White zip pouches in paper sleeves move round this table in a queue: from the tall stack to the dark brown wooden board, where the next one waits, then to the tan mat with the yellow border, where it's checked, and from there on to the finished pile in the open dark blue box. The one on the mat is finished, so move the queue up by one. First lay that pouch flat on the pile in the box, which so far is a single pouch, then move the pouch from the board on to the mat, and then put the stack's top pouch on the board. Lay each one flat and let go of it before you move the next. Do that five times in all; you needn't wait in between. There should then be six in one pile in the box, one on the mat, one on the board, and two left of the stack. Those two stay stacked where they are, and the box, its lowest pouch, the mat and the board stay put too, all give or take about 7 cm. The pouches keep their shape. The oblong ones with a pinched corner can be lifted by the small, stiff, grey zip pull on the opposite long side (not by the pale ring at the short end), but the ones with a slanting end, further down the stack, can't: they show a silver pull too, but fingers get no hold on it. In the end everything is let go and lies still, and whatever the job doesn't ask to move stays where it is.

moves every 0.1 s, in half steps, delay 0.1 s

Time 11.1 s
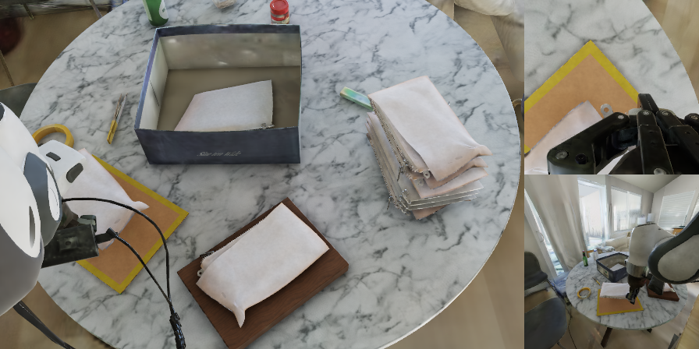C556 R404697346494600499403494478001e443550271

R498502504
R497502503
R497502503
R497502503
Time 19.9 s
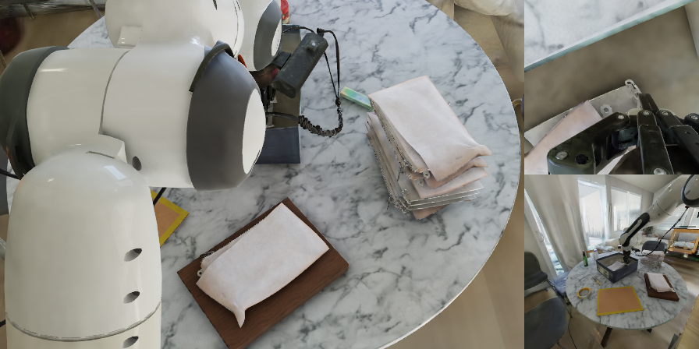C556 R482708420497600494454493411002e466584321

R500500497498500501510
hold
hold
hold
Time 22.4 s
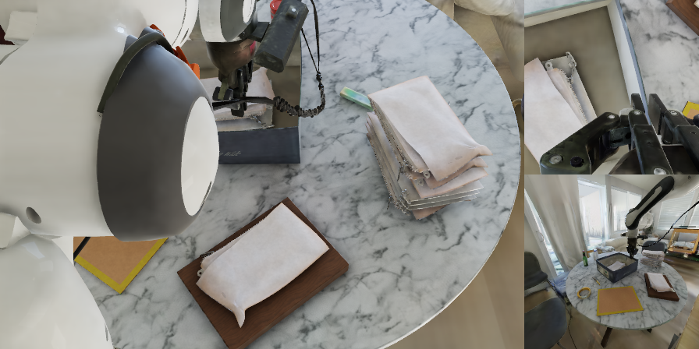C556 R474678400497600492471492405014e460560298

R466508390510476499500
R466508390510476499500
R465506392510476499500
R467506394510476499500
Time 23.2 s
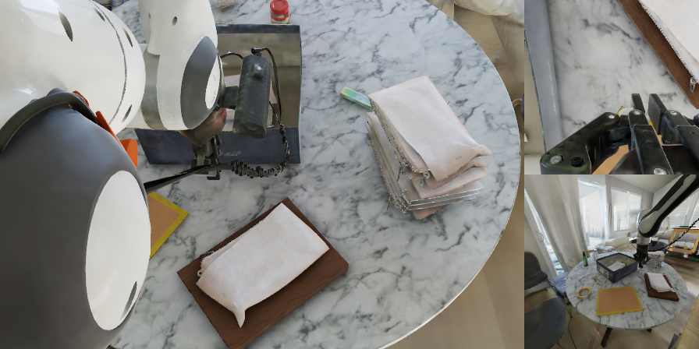C556 R464683371499600494494494400014e455551277

R463510408513476500500
R471504430511482501500
R477506443510486499500
R482508455510488499500
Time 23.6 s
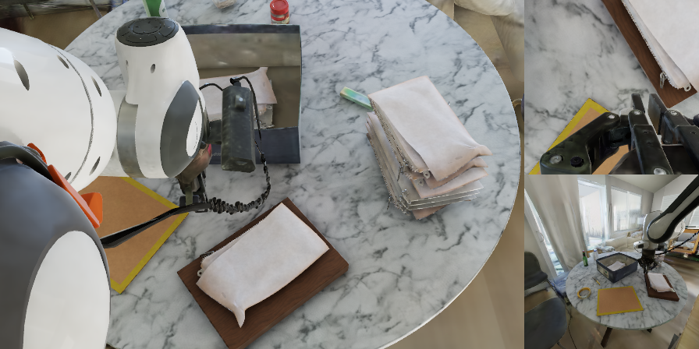C556 R459686359500600495504495400014e452549268

R484512463510488499500
R485512468508490501500
R486510475508492501500
R489506481510492502500
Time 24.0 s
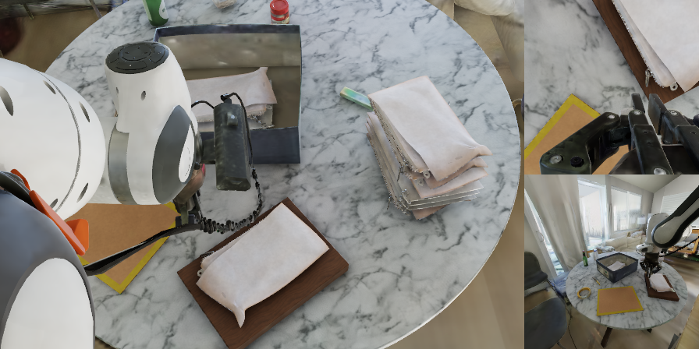C556 R457689353501600495508495400014e451549265

R490502485510494502500
R490500485508494501500
R490500485508494501500
R490500488508494501500
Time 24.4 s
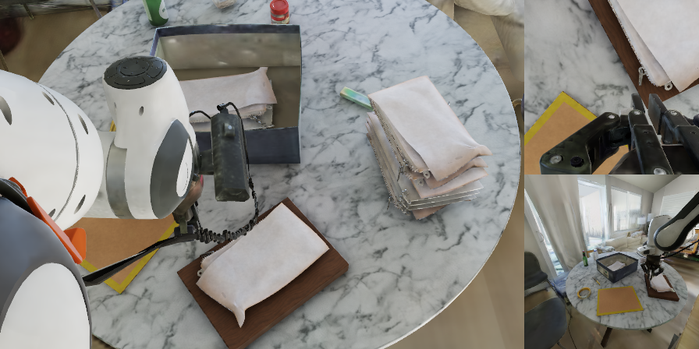C556 R456691350500600496511496401014e451549264

R491496492508496501500
R495494497508496501500
R496490501508496501500
R496490501508498501500
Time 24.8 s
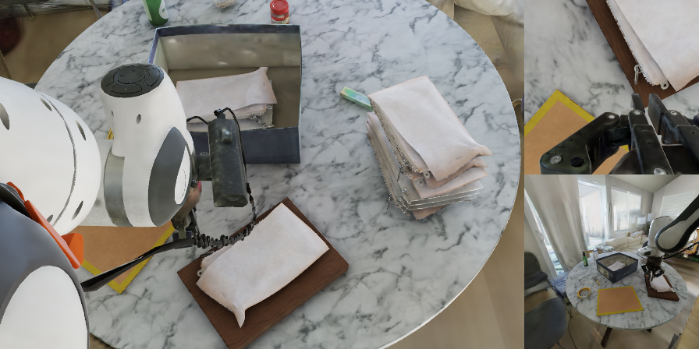C556 R456692349500600496512496401014e451549264

R496490501508498501500
R496490501508498501500
R497492500508498501500
R497494500
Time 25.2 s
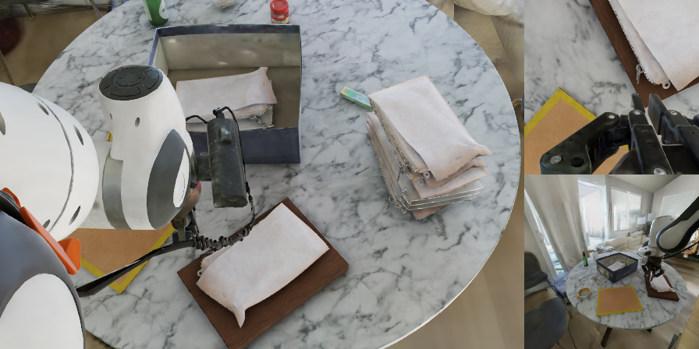C556 R455692349500600498512498401014e450549262

R499496498
hold
hold
hold
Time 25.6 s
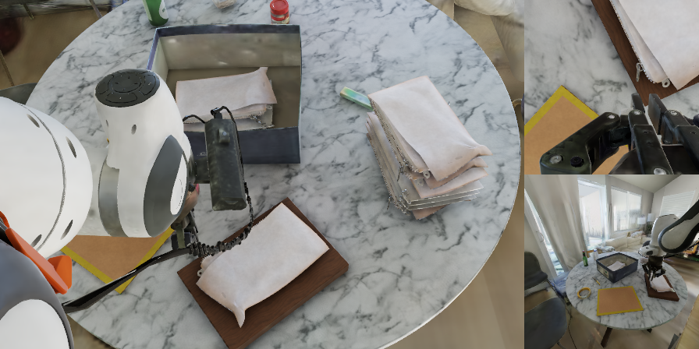C556 R455691349500600500513500401014e450548260

hold
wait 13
R498510501
R499520498
R499542496
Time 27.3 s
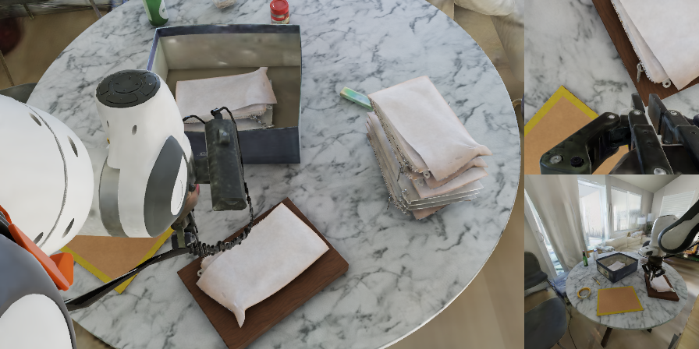C556 R455691349500600501513501401014e450548261

R498556494
R499552493
R499550490
R501544492
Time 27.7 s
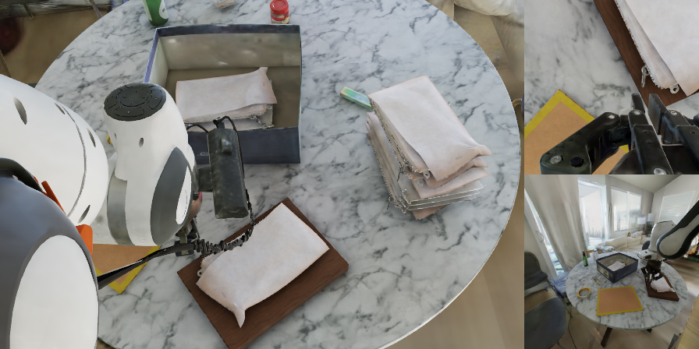C556 R455698349499600501513501401014e451549268

R502536493
R502530493
R503526492
R505518493
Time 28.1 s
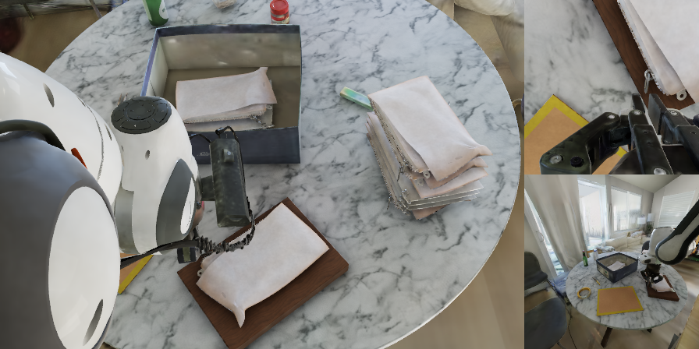C556 R454703349499600500513500401014e452550274

R505516493
R505516493
R505514493
R505516493
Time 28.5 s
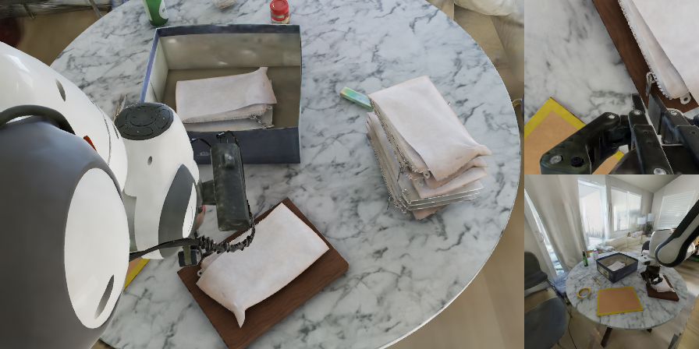C556 R454705349499600500513501401014e453551276

R506516495
R506512495
R506508495
R506504495
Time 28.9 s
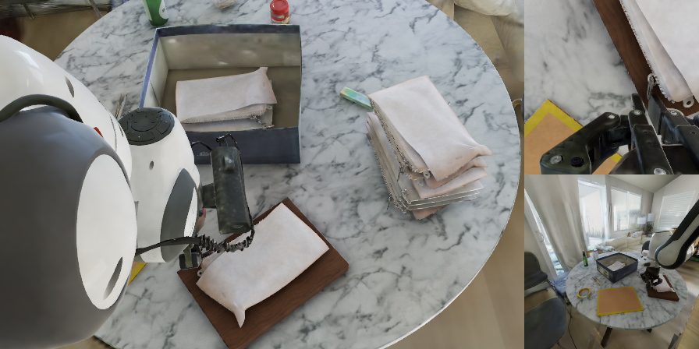C556 R454707349499600500514500401014e453552279

R507502496
R507500496
R507500496
R505500496
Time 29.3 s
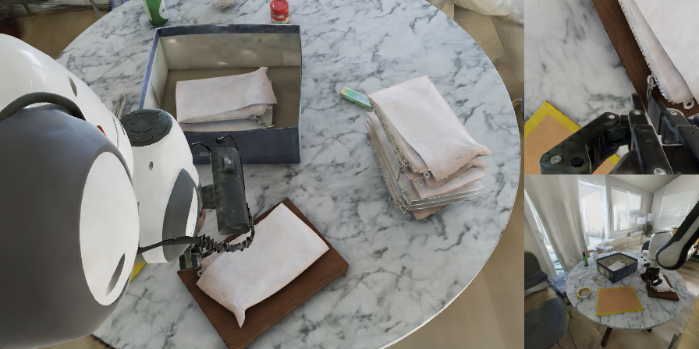C556 R454708349500600500513500401014e453552279

R503500495
R502500496
hold
hold
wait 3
